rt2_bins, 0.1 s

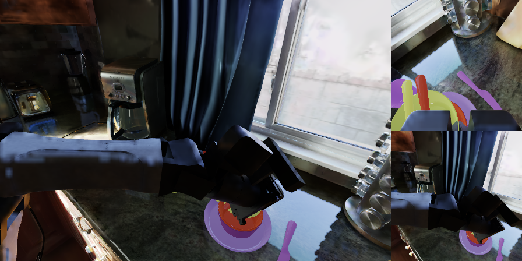R 445 -300 133, 72 -36 -59, -58 -77 -25, 1. Camera 131 -381 490, 68 56 -47, 64 -77 2

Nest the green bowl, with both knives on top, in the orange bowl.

0 128 128 126 127 127 129 255
